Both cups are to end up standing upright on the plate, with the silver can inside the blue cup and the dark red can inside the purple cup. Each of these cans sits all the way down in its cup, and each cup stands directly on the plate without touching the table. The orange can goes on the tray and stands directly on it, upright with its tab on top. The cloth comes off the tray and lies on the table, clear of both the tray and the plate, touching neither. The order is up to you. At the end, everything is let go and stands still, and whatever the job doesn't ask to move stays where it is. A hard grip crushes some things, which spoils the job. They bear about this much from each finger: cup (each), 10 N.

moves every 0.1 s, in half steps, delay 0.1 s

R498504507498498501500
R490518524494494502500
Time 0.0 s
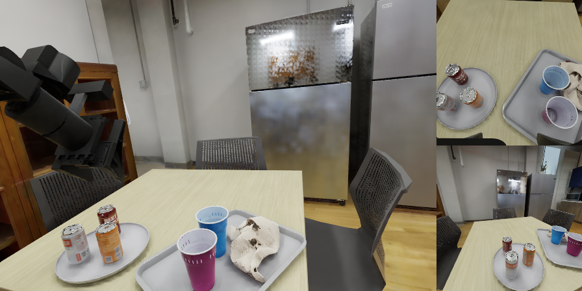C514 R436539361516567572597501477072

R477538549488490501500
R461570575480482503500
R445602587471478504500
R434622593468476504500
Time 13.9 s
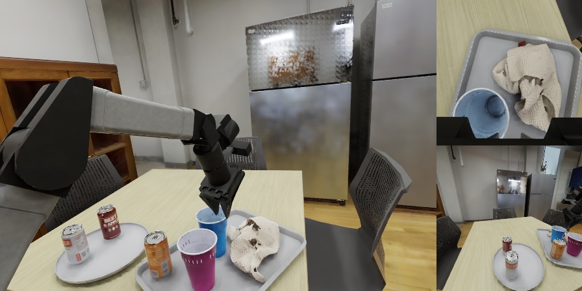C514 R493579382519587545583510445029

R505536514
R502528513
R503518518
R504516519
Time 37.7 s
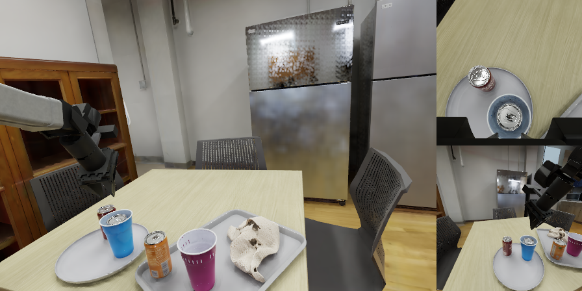C514 R414564397498579561600500503030

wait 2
R527508493497508500500
R594524469492526496500
R675544432485550493500
R732554390481570491500
R742554360482580489500
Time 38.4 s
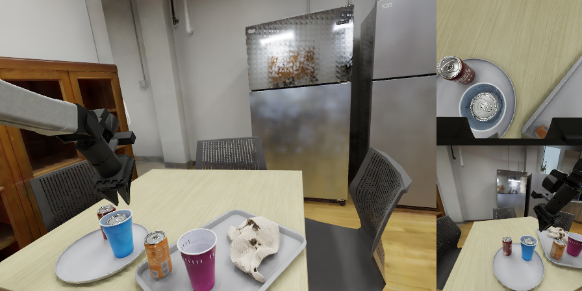C514 R431570389508584554599499487030

R701544361485572489500
R629524399490552490500
R560504456498526494500
R519492496504510495500
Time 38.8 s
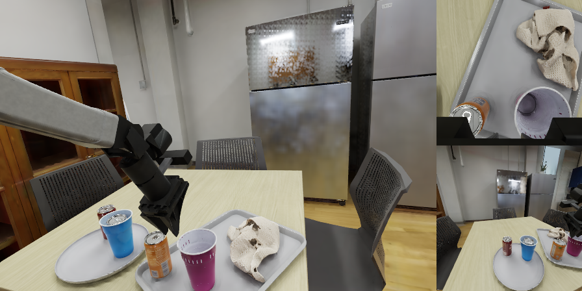C514 R464579366528589536587492452030

R501490512505502496500
R498492514505502496500
R498492514505500496500
R499492513505500496500
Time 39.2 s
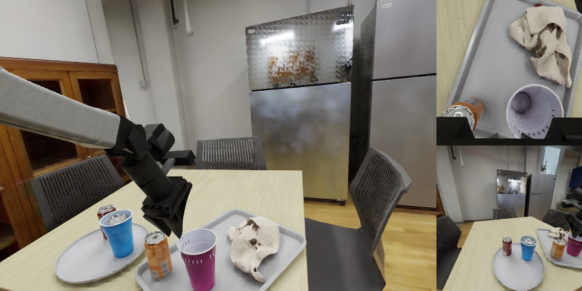C514 R465579365530589535586491450030

R500494510
R499494508
R498496507
R496498505
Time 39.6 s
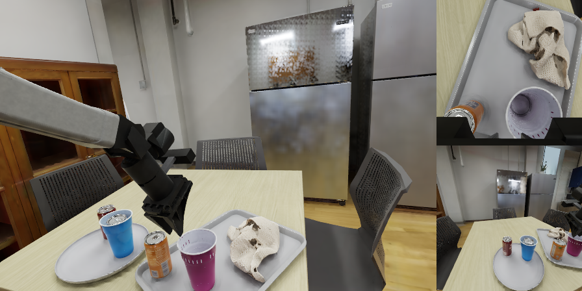C514 R465578366531588537586491449030

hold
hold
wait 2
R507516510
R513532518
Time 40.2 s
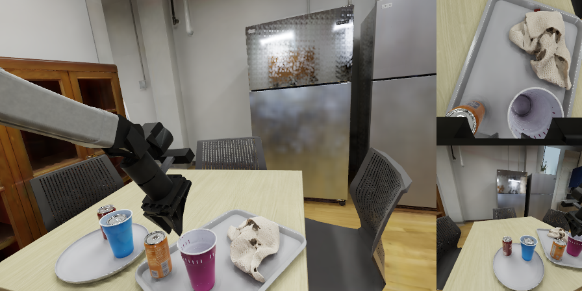C514 R465578367531587537586491450030

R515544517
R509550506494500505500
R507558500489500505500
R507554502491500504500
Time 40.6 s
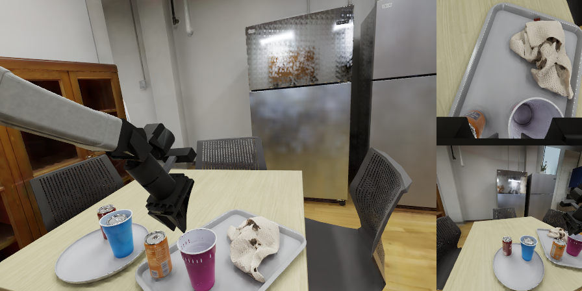C514 R467579370533585541586491449030

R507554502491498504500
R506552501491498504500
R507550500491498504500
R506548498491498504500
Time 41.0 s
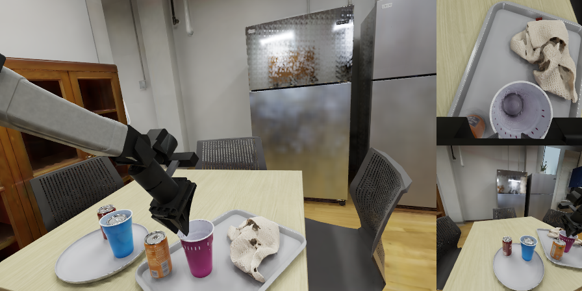C514 R468582372533585541586491449030

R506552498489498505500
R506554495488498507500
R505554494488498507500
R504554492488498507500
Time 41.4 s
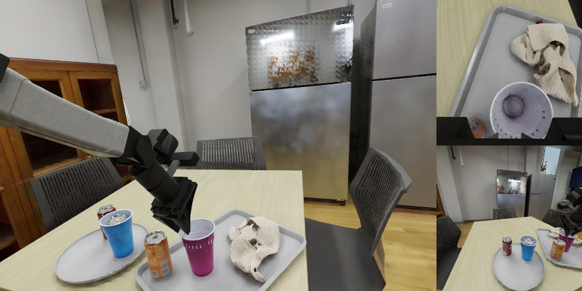C514 R468582373534584542586491449030

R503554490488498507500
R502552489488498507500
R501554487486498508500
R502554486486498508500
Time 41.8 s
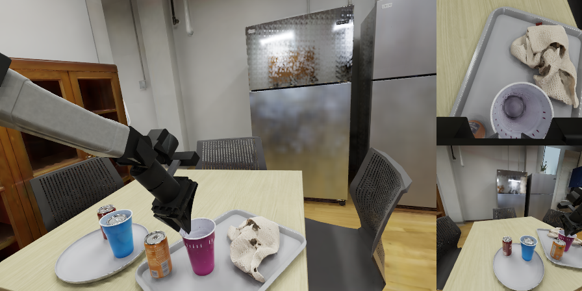C514 R469582374534584543586491449030

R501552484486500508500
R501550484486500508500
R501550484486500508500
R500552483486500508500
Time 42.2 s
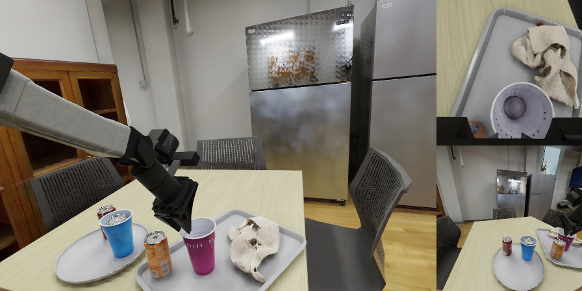C514 R469582375534584543586492449030

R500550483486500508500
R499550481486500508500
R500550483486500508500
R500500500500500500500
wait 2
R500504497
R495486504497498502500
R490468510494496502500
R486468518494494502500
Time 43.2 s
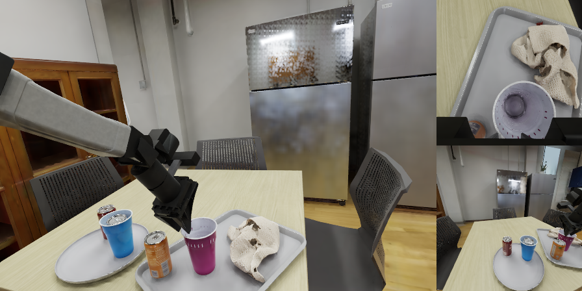C514 R468582374533585541586491449030

R490474530500492500500
R486492528497492502500
R484506519492492503500
R484510519492492503500
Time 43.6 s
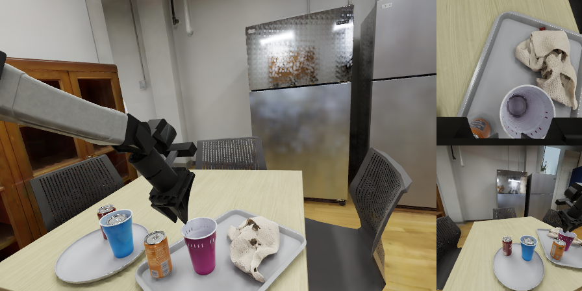C514 R467577377532585541587491451030

R484506519492492503500
R489502518494492502500
R493502515497494502500
R495504511
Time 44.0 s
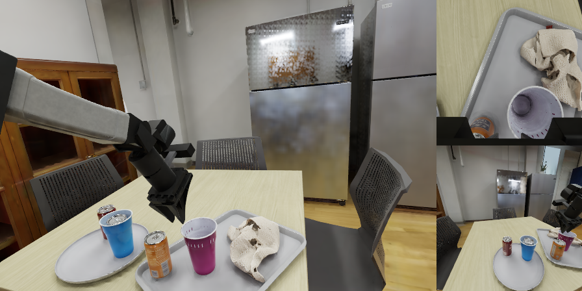C514 R465578378530587540588491454030

R496504508
R496506508
R496504508
R496504508
R496504505
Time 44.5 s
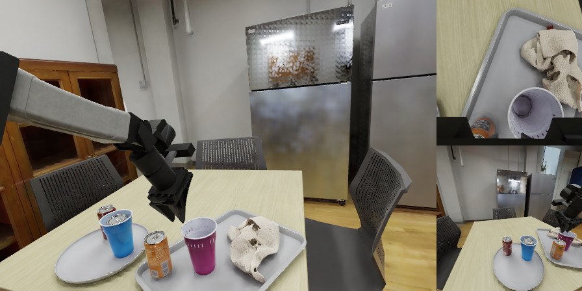C514 R465578379530587539588491454030

R495502504
hold
hold
hold
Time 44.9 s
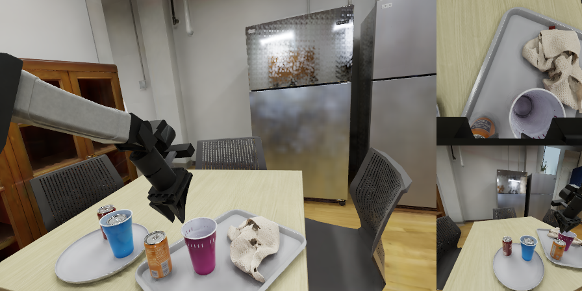C514 R465578379529587539589490455030

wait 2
R508518507
R513534515
R516542518
R514530512
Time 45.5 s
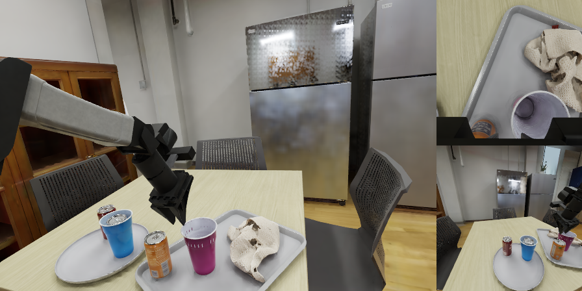C514 R465582381528588538589491456030

R514518512
R515512514
R517514513
R515518511
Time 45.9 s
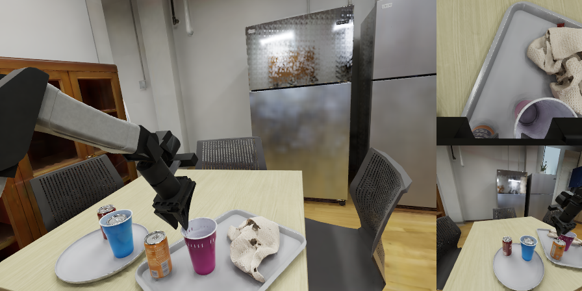C514 R465586382528588538590491457030

R517514510
R518512511
R518510511
R519508509
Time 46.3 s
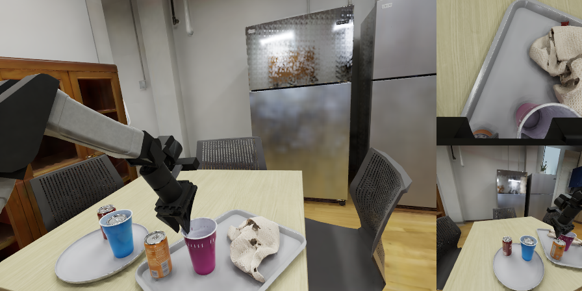C514 R466589384527588538590491457030

R516504505
R517500503
R517498503503504498500
R517496503503504498500
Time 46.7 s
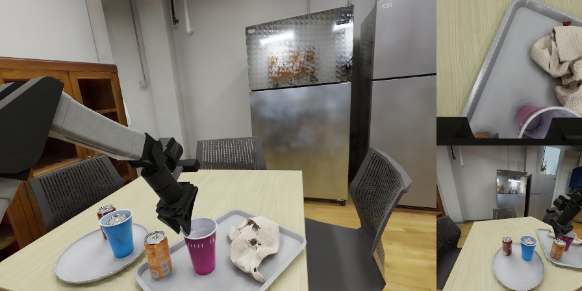C514 R466590384527589538590491457030

R517496503503504498500
R516498501
R514500499
R510500497
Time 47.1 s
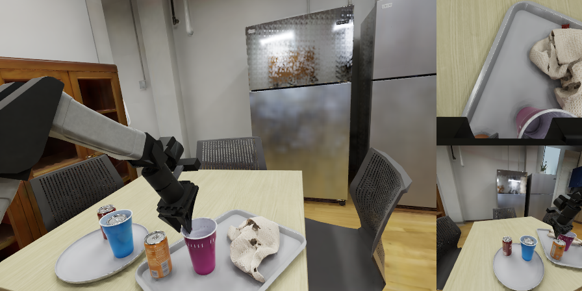C514 R467590385528588539590491457030

R506500498
hold
hold
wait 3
R500500500500500500477
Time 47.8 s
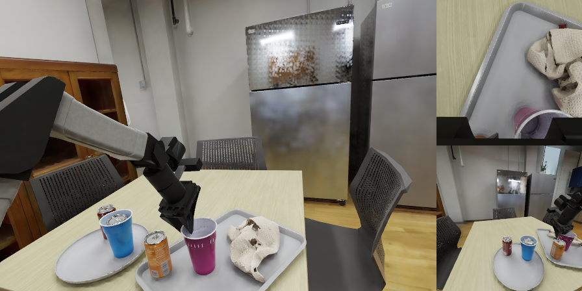C514 R468590384528588539589491456030

R500500500500500500477
R500500500500500500490
hold
hold
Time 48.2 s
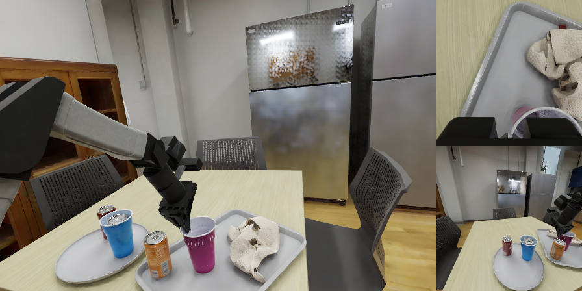C514 R468590385528588539589491456005

hold
R498470497508500497500
R496440495512500493500
R493394488522500489500
R489350478531500485500
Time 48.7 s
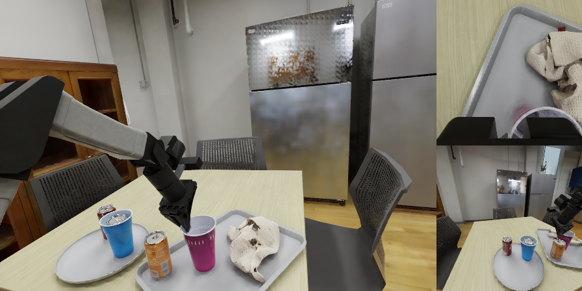C514 R468588385529587541589491456005

R489322478539500482500
R489318478539500482500
R488356474529500486500
R487394472521500487500
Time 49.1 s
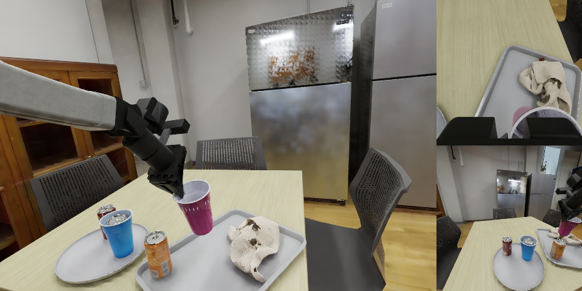C514 R468561385536573557589493454005

R487444475510500493500
R489474478
R490490480
R490494480
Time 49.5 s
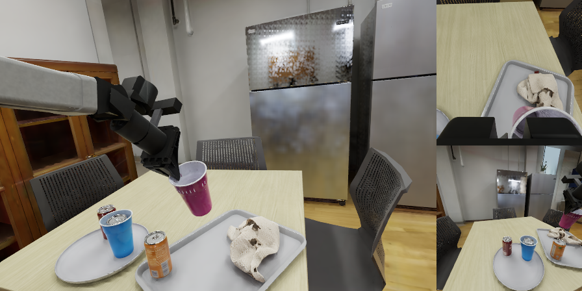C514 R468551384538568563588493453005

R490494480
R490494480
R490492483
R492492489
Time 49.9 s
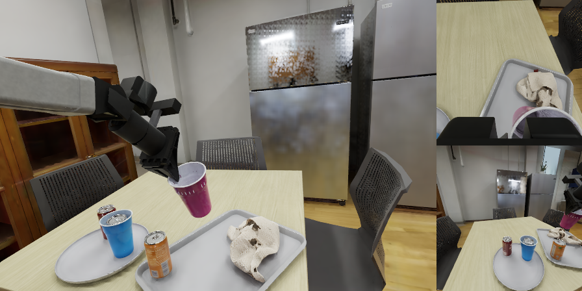C514 R467551382539568562588493453005

R495496494
R498502497
R497506500
R497504500
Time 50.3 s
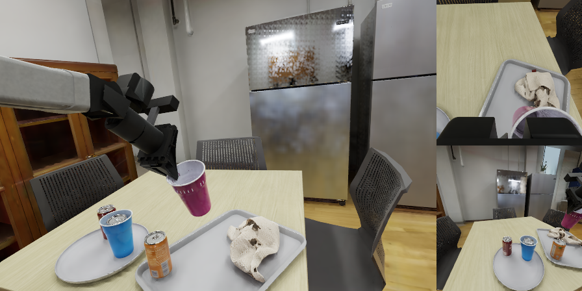C514 R467550381540567562588492453005

hold
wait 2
R471502494496494501500
R445502486494488502500
R423500479493482500500
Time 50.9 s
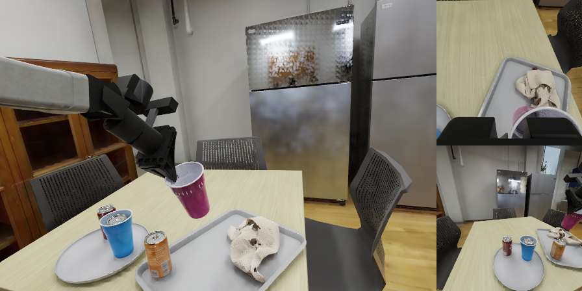C514 R464551380538569561589491454005

R419490480496480498500
R420490479496480498500
R447492484497488500500
R448496483496488501500
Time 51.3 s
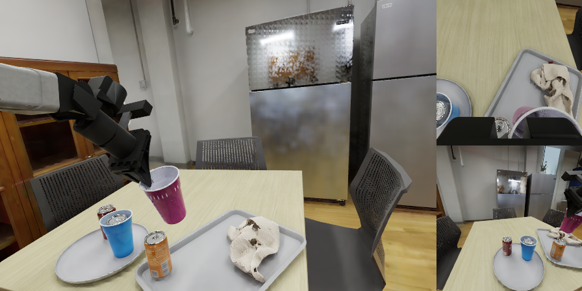C514 R450551376531572562593490466005

R440500482494486499500
R424500477493482500500
R442496485497488500500
R445496486497488500500
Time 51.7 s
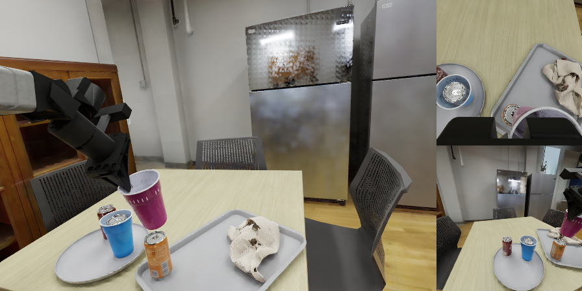C514 R439551373524575562596489476005

R440498482496488501500
R424500477494484502500
R444498484497490502500
R445496488497492502500
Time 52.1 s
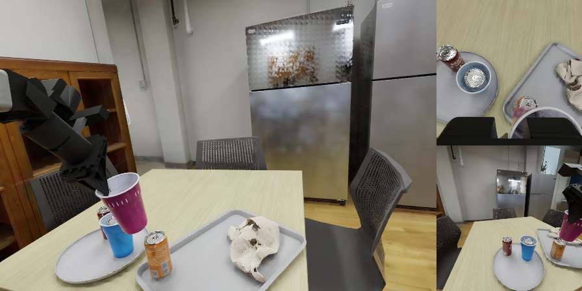C514 R427551369518577561598487487005

R436498487497490502500
R421498486497488502500
R441494494501492504500
R443494500501492504500
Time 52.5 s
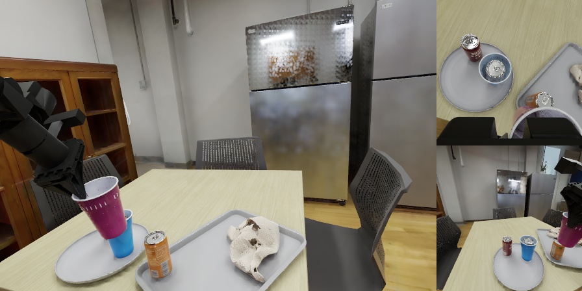C514 R415551366513579560599486497005

R435496506501490504500
R418496510502486506500
R436494514502492506500
R441494531505492506500
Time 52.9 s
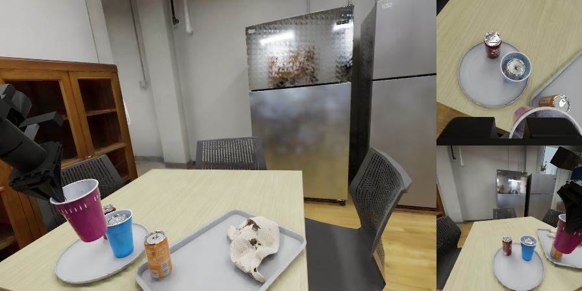C514 R404552365506580560599487507005

R435494547505490506500
R420494556508486507500
R438492550509490509500
R442492560511490509500
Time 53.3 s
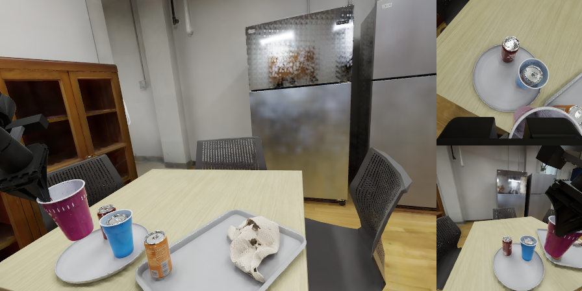C514 R395552368501579561598487515005

R440490571513488511500
R428492585515484511500
R442496562509486509500
R448514560505486506500
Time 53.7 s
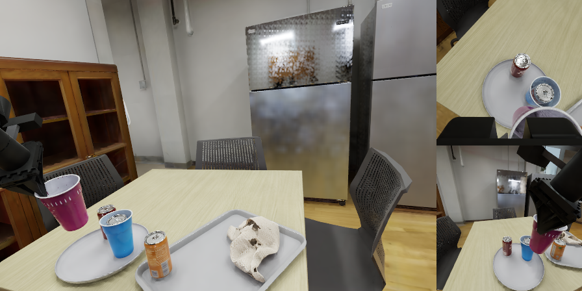C514 R387552377496575566597489519005

R448526568505486506500
R444536573505484506500
R452556560495486504500
R459568549491488501500
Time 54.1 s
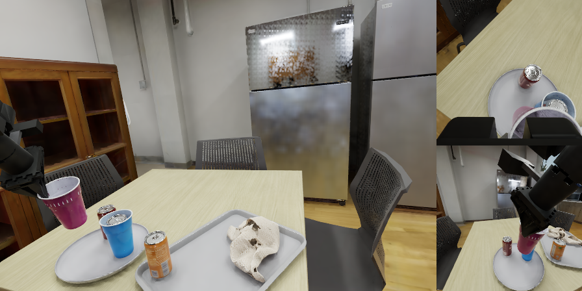C514 R381557384492574566596489525005

R467560544491492501500
R471566538488494501500
R474570536488496501500
R478560534491496501500
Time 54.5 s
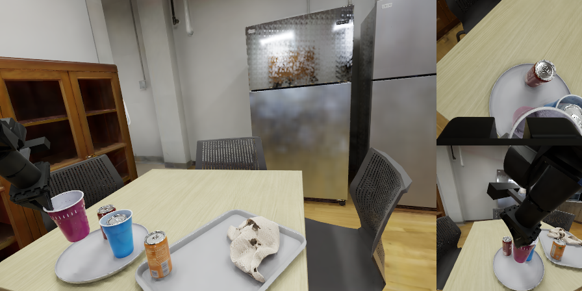C514 R378569388492580560595489528005

R478564531490496503500
R478564534490496503500
R478560534491496501500
R482560530491498501500
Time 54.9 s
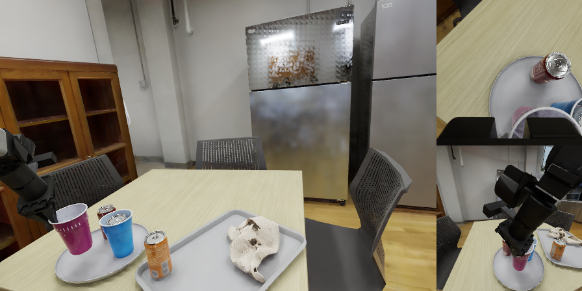C514 R377579390494584554595489530005

R483552527492498503500
R483544527495498504500
R483536527495498504500
R484532526
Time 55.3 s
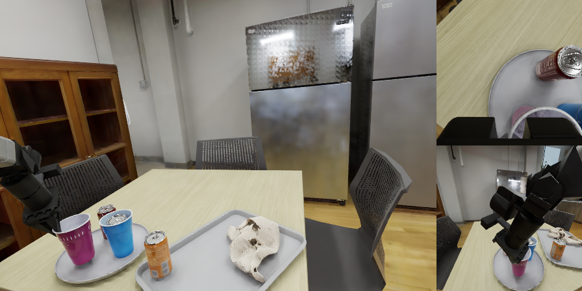C514 R377587391495587549595488530005

R485524523
R487518519
R487512519
R487512519
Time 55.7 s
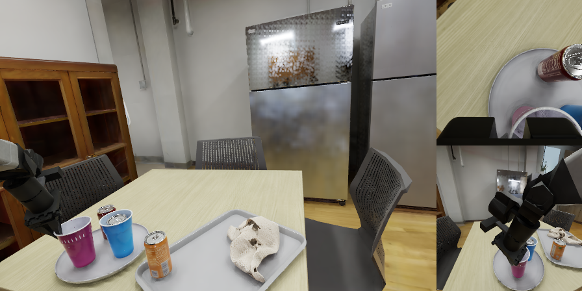C514 R377589391495588548594488531005

R487512519
R491510514
R494506509500500503525
R498500507500500503525
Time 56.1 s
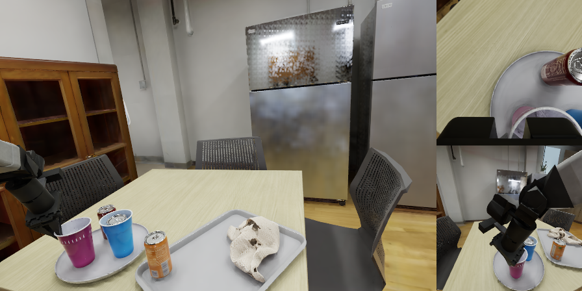C514 R375590393494588548594490531010

R500502503498500501514
hold
R502482496503500500500
R503462490507500502500
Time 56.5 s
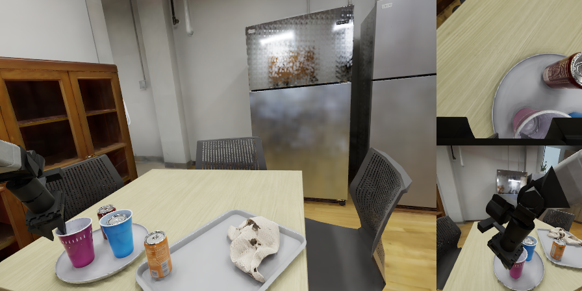C514 R374591394492587548594491532030

R506428481514502505500
R506394471519502506500
R506366468526502508500
R508356470529502509500
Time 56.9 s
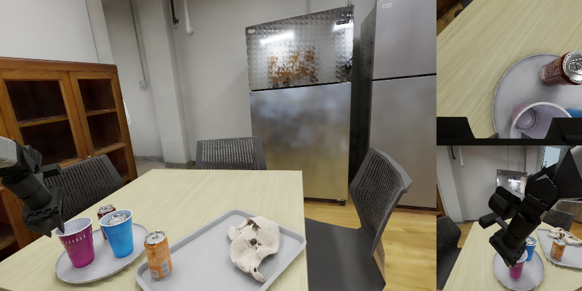C514 R375584392491585551594491531030

R505384466523502508540
R505416466515502504540
R508458470506502501530
R508484474502504499509
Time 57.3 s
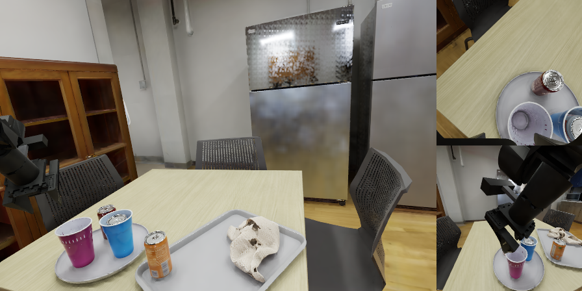C514 R374565391486577562595492531069

R511496475
R511494475
R509490479
R510486480
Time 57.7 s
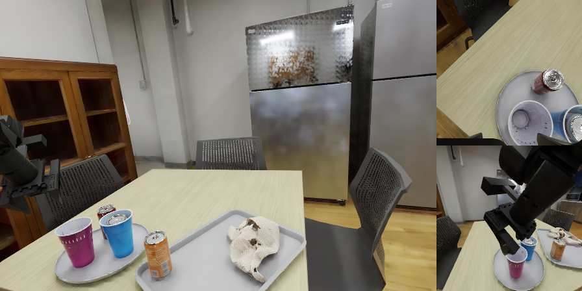C514 R374566390486577562595492531073

R507486485
R506490491
R505498494
R504504495
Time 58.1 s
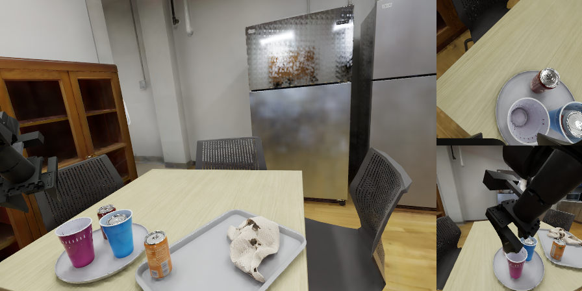C514 R375563388487576563595491530073

R502506496
hold
hold
hold
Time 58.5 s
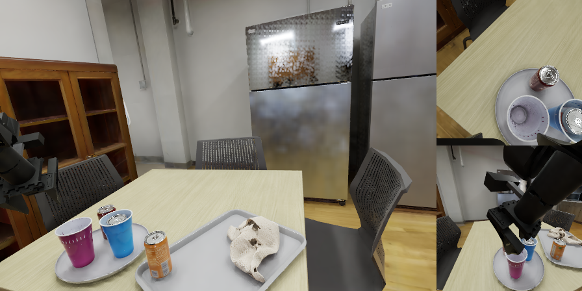C514 R375564387488577563595491529073

hold
R503502510
R513510535496502501500
R529520568492508503500
R548536606490512507500
R572558626487516509500
R584576622484514509500
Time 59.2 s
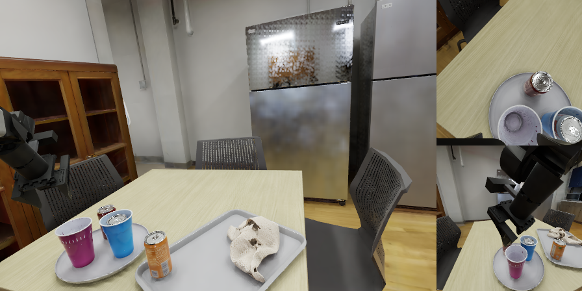C514 R380565397491578561597493524073

R581578607485512511500
R568570587490506510500
R545550561494502509500
R520530537498496507500
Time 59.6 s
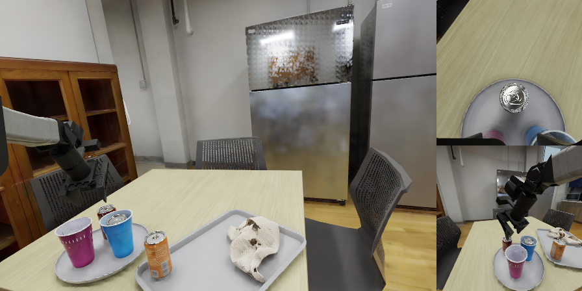C514 R394576412494583556599498513073

R504518522498494504500
R500516517498494504500
R502518516498494501500
R502524513497494502500
